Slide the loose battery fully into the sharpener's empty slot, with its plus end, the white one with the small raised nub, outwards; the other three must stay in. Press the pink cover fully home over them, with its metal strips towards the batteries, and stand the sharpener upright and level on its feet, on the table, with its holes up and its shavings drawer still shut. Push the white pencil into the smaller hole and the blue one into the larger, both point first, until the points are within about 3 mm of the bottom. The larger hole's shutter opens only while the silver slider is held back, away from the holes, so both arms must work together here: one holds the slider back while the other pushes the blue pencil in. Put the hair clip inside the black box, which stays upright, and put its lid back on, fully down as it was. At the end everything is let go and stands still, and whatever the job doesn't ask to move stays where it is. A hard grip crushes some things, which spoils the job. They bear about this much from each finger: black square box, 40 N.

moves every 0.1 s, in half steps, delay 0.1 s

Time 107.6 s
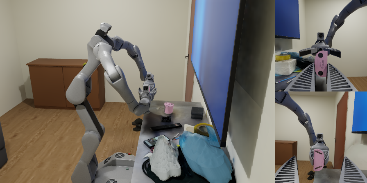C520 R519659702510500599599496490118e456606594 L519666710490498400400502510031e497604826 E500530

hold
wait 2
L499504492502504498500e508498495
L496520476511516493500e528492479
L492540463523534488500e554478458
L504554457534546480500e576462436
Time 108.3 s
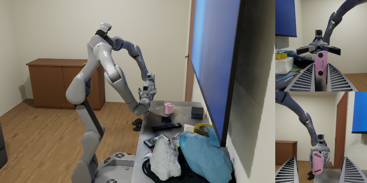C520 R519659702510500599599497490119e456606594 L518669708483504402402503518031e501602823 E500530

L525562465547552473500e588440416
L557560484557552466500e588414402
L595544506564548461500e579396393
L625520525566540459500e563384391
L643488537564528461500e543380395
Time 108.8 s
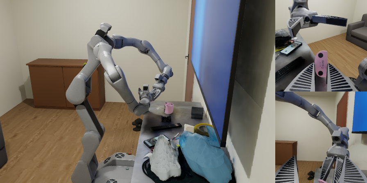C520 R519659702510500599599497490119e456606594 L528684706452553430419505559031e519586803 E500530

L641466542557518464500e524388407
L620452534545510469500e511410429
L578462520528504479500e501442456
L537480504511502489500e500472482
L512496503
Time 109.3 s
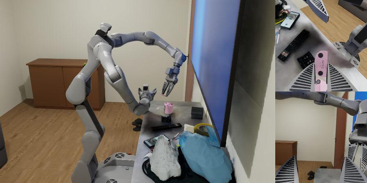C520 R519659702510500599599497490119e456606594 L553678714462584461427498568031e524565785 E500530

L504502502
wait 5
L502516500508500497500e503496486
L509552505529504489500e504486445
L526582517550508475500e502474399
L554582533560512460500e493466374
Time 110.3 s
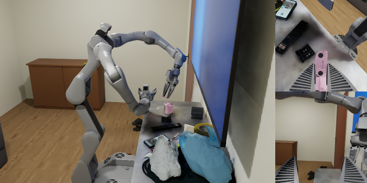C520 R519659702510500600599497490119e456606594 L556685717467591475427493568031e524563779 E500530

L577554540556514454500e483468379
L565522527537512466500e483478415
L529504507516506484500e490490461
L506500499504502496500
hold
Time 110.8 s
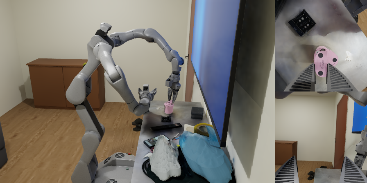C520 R519659702510500600599497490119e456606594 L569695724492599508430488570031e522558758 E500530

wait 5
L500504496
L500510496
L500514496
L498514496500502500500
L498512496
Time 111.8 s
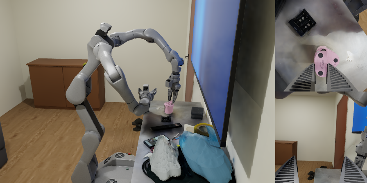C520 R519659702510500600599497490119e456606594 L569696724492599508430489571031e522559758 E500530

L498512498
L496512500
L496512500e499506486
L496512502e498506484
L500506500
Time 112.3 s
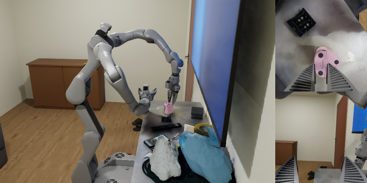C520 R519659702510500600599497490119e456606594 L569699724492599508430489571031e522560757 E500530

L502504498
L500506500
L498508502
L496510502
L496510502
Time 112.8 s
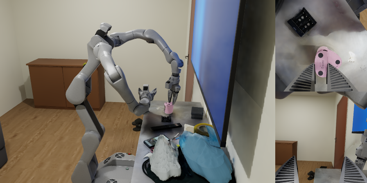C520 R519659702510500600599497490119e456606594 L569700723493599508431489571031e522560756 E500530

L496510502
L496510502
L498510502
L498510504
L496510504
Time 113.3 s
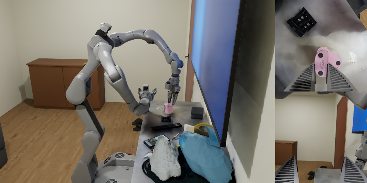C520 R519659702510500600599497490119e456606594 L569701723493599508431489571031e522561756 E500530

L496510502
L498508502
L498506504
L498504504
L498504504
L498504504
L498504502
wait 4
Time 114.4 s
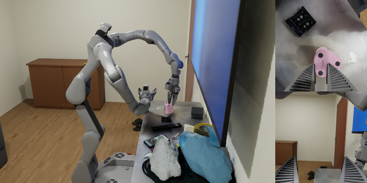C520 R519659702510500600599497490119e456606594 L569702724493599508430489571031e522562756 E500530

L500500500500500500514
L500500500500500500512
L500500500500500500507
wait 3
L495490490
L490480483
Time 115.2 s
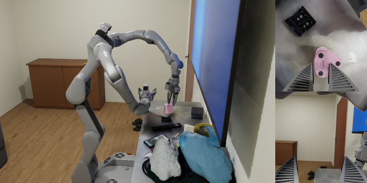C520 R519659702510500600599497490119e456606594 L568702724492599508431489571041e522561756 E500530

L494482484500500500495
L501490492500500500495
L502496498500500500494
L502496496500500500494
L502496496500500500495
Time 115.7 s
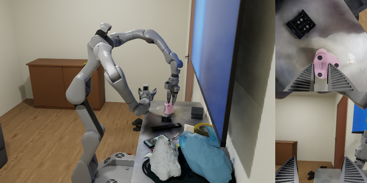C520 R519659702510500600599497490119e456606594 L567700722492599509431488571034e521560755 E500530

L502496496500500500494
L502498498500498500494
L500498498500500500494
L500500500500500500494
L500500500500500500494
